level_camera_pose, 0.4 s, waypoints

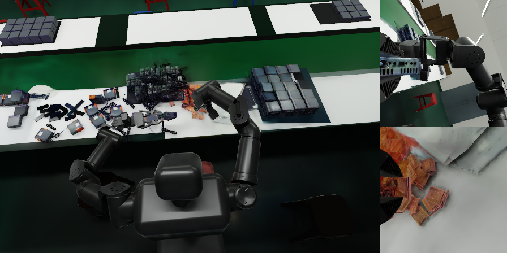R 33 1161 769, -8 92 37, -80 16 -57, 28. L -181 1012 613, 99 -4 16, 16 32 -93, 28. Camera 1232, -2 88 48, 100 2 0
R508790442492592537420516443028 L455753403599496516516532407028

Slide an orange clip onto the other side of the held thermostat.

R501776434455585526445497416000 L455753403599496516516532407000
